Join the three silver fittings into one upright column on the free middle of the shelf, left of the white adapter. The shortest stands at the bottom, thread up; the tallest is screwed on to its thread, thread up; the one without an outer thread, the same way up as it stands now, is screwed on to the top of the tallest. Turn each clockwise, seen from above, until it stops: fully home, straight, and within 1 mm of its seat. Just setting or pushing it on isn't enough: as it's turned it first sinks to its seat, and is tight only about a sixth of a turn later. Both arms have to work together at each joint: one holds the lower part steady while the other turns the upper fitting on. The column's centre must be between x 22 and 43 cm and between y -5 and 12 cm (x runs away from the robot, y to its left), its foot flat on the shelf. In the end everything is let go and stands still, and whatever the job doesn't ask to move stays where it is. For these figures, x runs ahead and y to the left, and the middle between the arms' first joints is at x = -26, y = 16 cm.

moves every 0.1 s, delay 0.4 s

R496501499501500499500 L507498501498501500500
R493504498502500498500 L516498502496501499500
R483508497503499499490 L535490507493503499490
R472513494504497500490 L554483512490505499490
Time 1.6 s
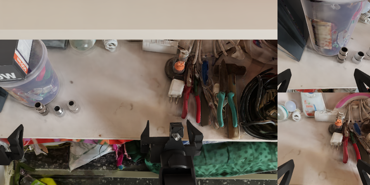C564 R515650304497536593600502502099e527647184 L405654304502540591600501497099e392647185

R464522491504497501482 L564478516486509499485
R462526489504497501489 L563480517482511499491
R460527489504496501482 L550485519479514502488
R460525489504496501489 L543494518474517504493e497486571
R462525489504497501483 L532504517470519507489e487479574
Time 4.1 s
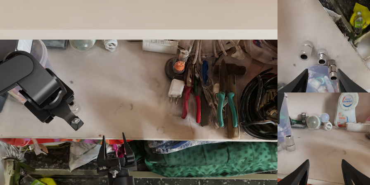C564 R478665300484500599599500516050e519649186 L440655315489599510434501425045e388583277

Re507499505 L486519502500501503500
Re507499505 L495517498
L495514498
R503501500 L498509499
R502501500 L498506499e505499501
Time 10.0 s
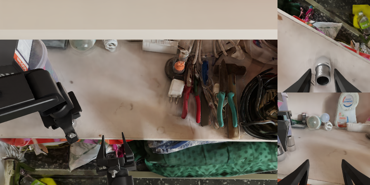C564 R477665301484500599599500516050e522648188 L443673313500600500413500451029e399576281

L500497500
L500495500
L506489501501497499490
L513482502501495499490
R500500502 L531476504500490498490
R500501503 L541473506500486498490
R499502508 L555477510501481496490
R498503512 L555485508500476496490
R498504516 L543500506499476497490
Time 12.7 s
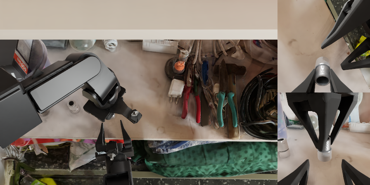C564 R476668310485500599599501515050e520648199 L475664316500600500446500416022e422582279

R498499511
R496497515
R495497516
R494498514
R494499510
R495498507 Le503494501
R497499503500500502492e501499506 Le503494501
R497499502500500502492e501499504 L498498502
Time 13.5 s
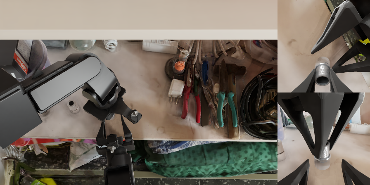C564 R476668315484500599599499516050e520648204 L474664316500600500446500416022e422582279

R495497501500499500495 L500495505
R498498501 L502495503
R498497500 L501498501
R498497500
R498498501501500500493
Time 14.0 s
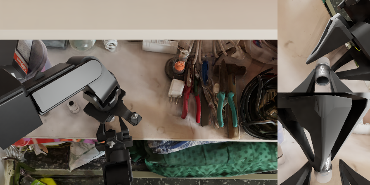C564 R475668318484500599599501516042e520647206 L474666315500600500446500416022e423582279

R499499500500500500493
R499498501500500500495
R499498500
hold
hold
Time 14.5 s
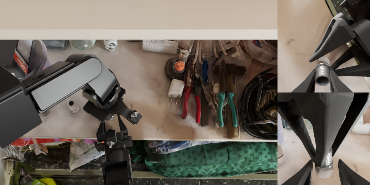C564 R474668318484500599599501516040e520647207 L474665316499600500446500416022e423581279

R499500500500500500465
R499500500500500500465
R500500500500500500475
R500500500500500500475
R500500500500500500475
L500500500500500500518
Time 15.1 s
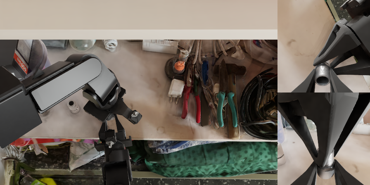C564 R474668318484500599599501516025e519647207 L474665316500600500446500416022e423581279

L500500500500500500518
L499500500500500500516
hold
hold
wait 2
L500497500
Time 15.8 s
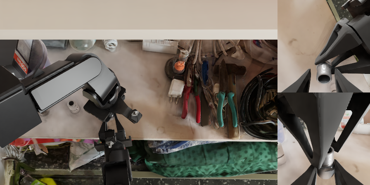C564 R474668318484500599599501516025e519647207 L475664317500600501446501416037e423581279

L501493500
L496485502
L491477505
R501500500 L475469511502500499507
R502500500 L464467513502502500507
R503500500 L453475508505509504509e456478505
R505500500 L450481504508514507505
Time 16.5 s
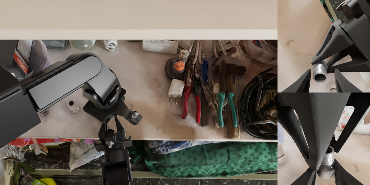C564 R474668318484500599599501516025e520647207 L474662315499600499445499416037e421580280

R506501500 L448491496513525513507
R508500500e510498503 L450499490515530514505
R507500500e509498503 L456503482514531512507e455486494
R504498500 L457505481515531510505e456482492
R499496501 L458505485512525508500
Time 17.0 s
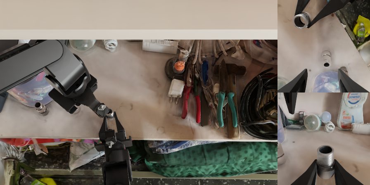C564 R474668318484500599599500516025e520647207 L452650320490599510434501425049e402572282

R498496501 L463505489508517504500
R498496501 L475511495504509502500
R498497500 L483514499500503501500
R499497500 L490513507
L493514507
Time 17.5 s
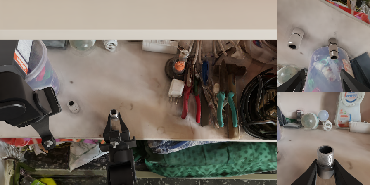C564 R477669318484501599599500516025e522647207 L430652317483590540409501459056e383567279

L494511508
L498510504
L501507501
L501505500
L500503500
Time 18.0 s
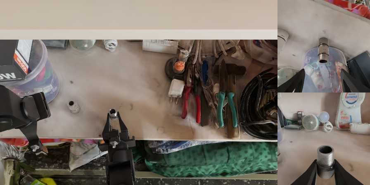C564 R476668318484500599599500516025e522647207 L422658318485588545406501467056e378567277

L500503500
L500503500
hold
hold
hold
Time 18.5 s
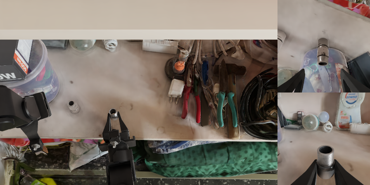C564 R477668318484500599599500516025e522647207 L422659319485588545406500467056e379567277

hold
L500502501
L499505502
L498511504
L497516505
L496519507
L495520509
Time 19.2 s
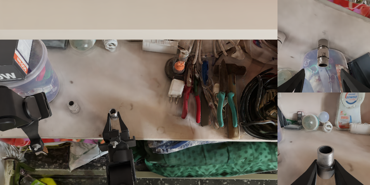C564 R477668318484500599599500516025e522647207 L422660319485588545406500467056e379568278

L495517509500499501494
L495513508500499501494
L497508505500499500492
L497504503
L499502501500500500493
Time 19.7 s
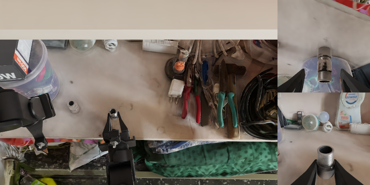C564 R477668318484500599599500516025e522647207 L421668322485588545405501467055e383572278

L499501501500500500495e497504498
Le497504498
hold
L501497501
L500496502
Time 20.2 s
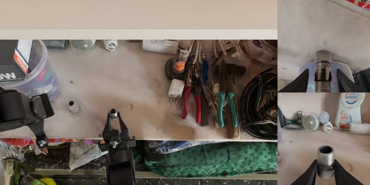C564 R477668318484500599599500516025e522647207 L420672324484588545406500467042e384574278

L500496502500500499495
L501497501500500500495
hold
hold
hold
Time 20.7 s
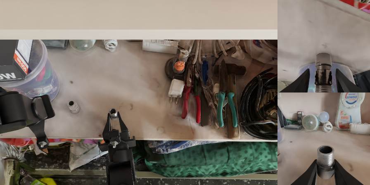C564 R477668318484500599599500516025e522647207 L420672324485588544405500468041e384575278

hold
L500500501500500500465
L500500501500500500465
L500499500500500500476
L500499500500500500476
L500499501500500500476
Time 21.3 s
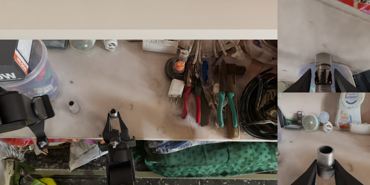C564 R477668318484500599599500516025e522647207 L420672324485588544406500467036e384575278

L500497500
R500499500 L501495498
R499498500 L507485496
R498497500 L513477493
R496498500 L527464494501499498490
R494499500 L536456495501498498490
R493500500 L548452498501497498490
R492500500 L559451498501496498490
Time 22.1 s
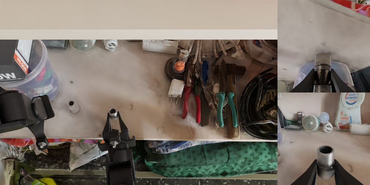C564 R477668318484500599599500516025e522647207 L420671322483588543406498467025e384574278

R491501500 L568461496502493497490
R491502500 L566471495501489497490
R494503501 L562493491498486497490e560495508
R496505501e500499505 L556502493499485501490e568479507
R497504500 L538501503503489506490
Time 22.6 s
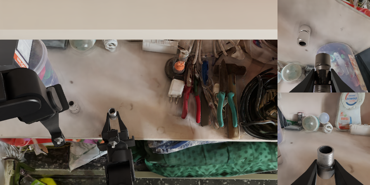C564 R476667318484500599599500516025e522647207 L439647319478587543409498458025e391570280

R496503500 L532504507503491503490
R500503500 L518515503500494502490e534499497
R501503500 L509518503500496502490e525500497
R501503500 L502512503501499503490
R501502500 L501507502
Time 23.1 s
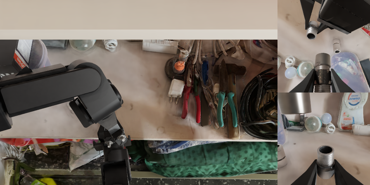C564 R473667318483499599599501517025e521647209 L469642315474589538420502440025e416568282

L499506500
L499505499
L500504498
L500504498
L500504498
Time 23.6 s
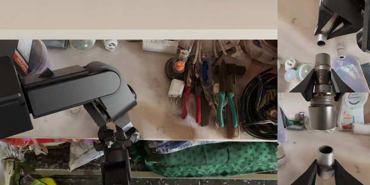C564 R473668318483500599599501517025e521647209 L473646316472589536423501436025e425568281

L500503498
hold
hold
hold
hold
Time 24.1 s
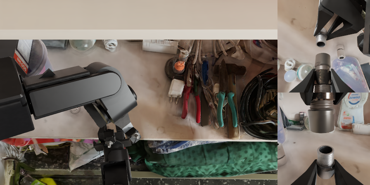C564 R473668318484500599599501516025e521647209 L473647316471589536423501437025e426568281

L501502500
L502504500
L502507501
L502510501
L501509501
L501508501
L500505502
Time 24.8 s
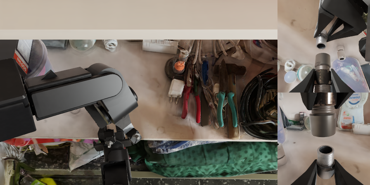C564 R473668318484500599599501516025e521647209 L473648316471589536423501437025e426569281

L499503501
L499502501
L499503501
L499504501
L499505500
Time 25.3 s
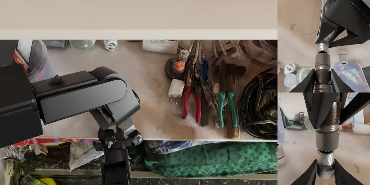C564 R473668318484500599599501516025e521647209 L474652316471589536423500437025e429571280

L500506501
L499507501
L500506500
L500505500
L500503500
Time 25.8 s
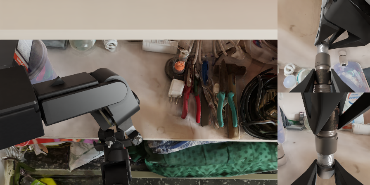C564 R474668318484500599599501516025e521647209 L474653316471589536423500437025e429572280

L499503499
R498498500 L499502499
R498498500 L499502499
R498498500 L499502499
L499503499
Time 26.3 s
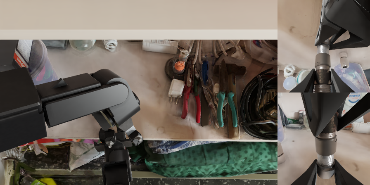C564 R474669318484501599599500516025e522647209 L474655317471589536423501437025e430573280

L499502499
L498502500
L499502499
L499502500
L499502500
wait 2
R500498501
L499501500500500501518
R500498500 L499501500500500501518
R500498500 L499501500500500500517
R501504500 L501496501
R501505500 L502494501
R501504500 L503495501
R501504500 L502496501
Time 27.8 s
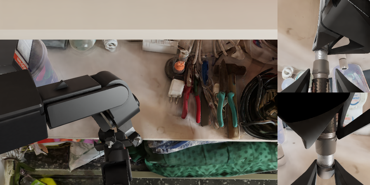C564 R474668318484499599599501516025e522647209 L473657316470588536423500436039e430574280

R501503500 L502497500497499497500
R500503500 L502497500494498494500
R500502500 L502496501488495488505
L502495501483491483505
L500493505484484482507
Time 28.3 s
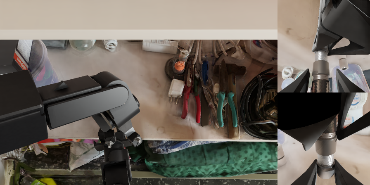C564 R474667318484499599599501516025e522647209 L473657316470589535423500436041e430574280

R500500500 L497494508486478483505
R500498500 L493497509491469487500
R501497500 L491499509496463493500
R501497500 L493506502497462497500
R501496499 L497507496498462498500
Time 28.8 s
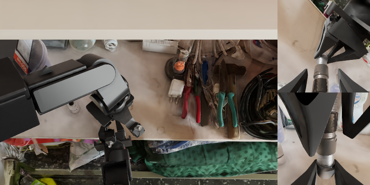C564 R474668318484500599599500516025e522647209 L476656313488599512429500429047e426572281

R501495500 L503503494499463498500
R501495499 L505500493499464498500
R502497499 L505499494499463498500
R503497499 L505500493499463497500
R503497499 L504500494498463497505e497508497
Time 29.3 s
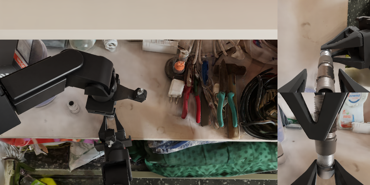C564 R474668318484501599599500516025e522647209 L474655318498600502495502400050e413581280

R503497499 L503501495498463498505e502503499
R503497499 L500501499501464501500
R503497499 L504500497500464500500
R503497499 L509501493499464499500
R503497499 L512502492499464498500e520503498
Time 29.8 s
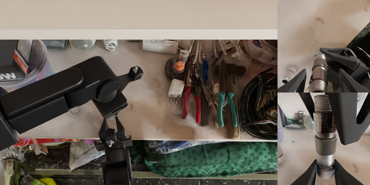C564 R474668318484501599599500516025e522646209 L476655316501600500563500422053e409589278

R503497499 L509500495499463498500e521499500
R503500498 L502499500500463501500
R502503498 L503498503500466501500
R502504498 L504500501499469499500
R502505498 L503504499499479499505
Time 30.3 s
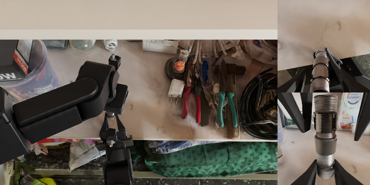C564 R475667318484500599599500516025e522646209 L476655315501600500599499483054e414591277

R502506498 L501506498498486499505e508502498
R502506498 L499504499499492500500e504498500
R502507498 L499500501
R502506498 L500499502
R502506498 L501499502
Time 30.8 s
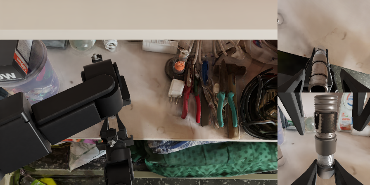C564 R475667318483499599599500517025e523646209 L477654316500600502595500532057e422592276

R502505499 L500499502
R501503499
R501502499
hold
hold
hold
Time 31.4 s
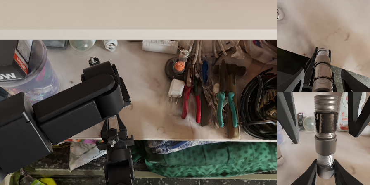C564 R475667318484499599599500516025e523646209 L476655315500600500593500536058e422593275

hold
L500501500500500500494
L500504500500500500494
L501505500499500500491
L501507498499500500495
L500506498499500500491
L500504498499500500494
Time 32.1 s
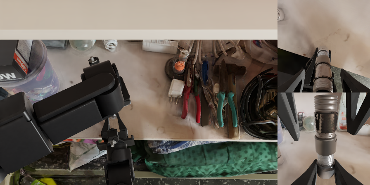C564 R476667318484500599599500516025e523646209 L476655315500600501593500537054e423592276

L499504498
L500503497
L500503497
L500503498
L500503497500500500495
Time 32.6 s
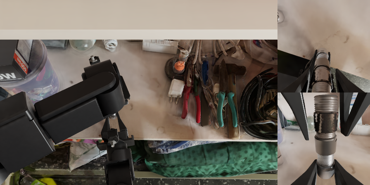C564 R476667318484500599599500516025e523646209 L476655316499600501593500537040e423592275

L500503497500500500495
L500502498
hold
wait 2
L500499501500500500493
L500499501500500500493
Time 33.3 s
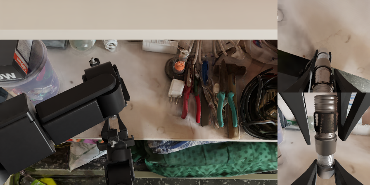C564 R476667318484500599599500516025e523646208 L476656316499600500593501537035e423593275

L499500501500500500486
L499500501500500500486
L500500501500500500486
L500500501500500500486
L499500500500500500493
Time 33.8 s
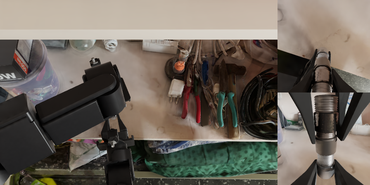C564 R476667318484500599599500516025e523646208 L476656315499600500593500536028e423593275

L499500500500500500493
L500500500500503500493
L500500500500507500490
L499501500500514500490
R497500500 L499500500501519501490
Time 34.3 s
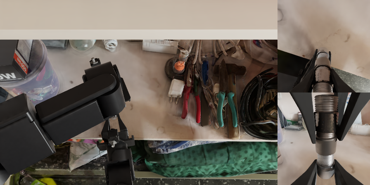C564 R476668318484500599599500516025e523646208 L476656315499600500593500536026e423593275

R497498500 L498499501501524501490
R499498500 L499498501501528501490e488482508
L497498501502529501490e487480509
R498498501 L498497502503531502490
R498498501 L499499500502531501490
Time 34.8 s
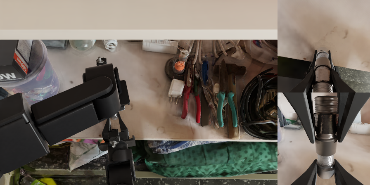C564 R477668318484500599599500516025e523646208 L477657315501600500599500515026e420592276

R498498500 L498498501501531501490
R498498500 L499497500501531501490
R498498501 L498498501501530501490
R499499500 L499499500501531501490
L499500500501530501490
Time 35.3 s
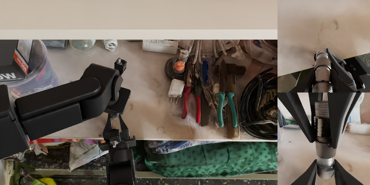C564 R477668318485500599599500515025e523646208 L477658315501600500595499468026e415586279

L500501500501530501490
L500501500501530501490e507485503
L500501499500530501490e510485503
L500501500501530502490
L503502499501530501490
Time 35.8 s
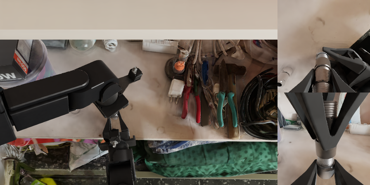C564 R477668318484500599599500516025e523646208 L476658316501600500558499419026e412580281

L504502499500530501490
L504502499500530501490
L505502498501530501490
L505501498500530501490
L505500498500530501490e523495498
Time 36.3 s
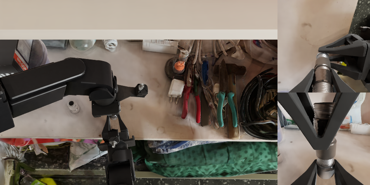C564 R476668318484500599599500516025e523646208 L475658316501600500506500400026e416574282

L506501497500530501490e522495497
L506500497498529499490
L505499497499529500490
L506498496500530501490
L504498495500532501490
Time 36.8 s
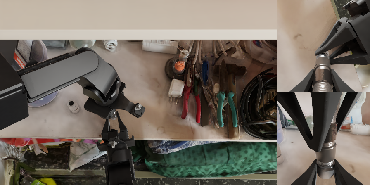C564 R476668318483500599599500517025e523646208 L475659317500600502451501413026e425569281

L504498494500532502490
L503499493500533502490e503492500
L503499493500533502490e498495501
L505501492498530499490
R498501500 L500501493498531500490
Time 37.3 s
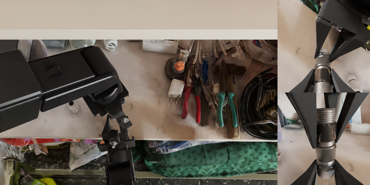C564 R476668318484500599599500516025e523646208 L476659317502600500414502449026e433564280

L499501493499529502490e494496502
L497501493500526502490e490500503
L499502493498517499490
L498502494498514500490
L498501495499508501490e494503501
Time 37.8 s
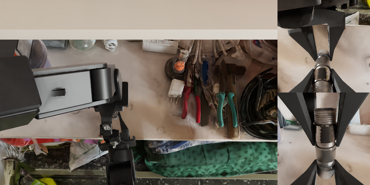C564 R477668318484499599599500516026e523646208 L477659317500600501400500504026e434560280

L498501496499503501490e494504501
L500501496
L499501498
L499501498
L499501498
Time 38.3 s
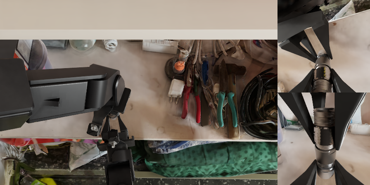C564 R476668318484500599599500516026e523646208 L477659316499600501404499529026e432560281

L499501498
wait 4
R501500501500500500533
R501500501500500500533
R500500500500500500529
R500500500500500500509
L501500502
L500499502
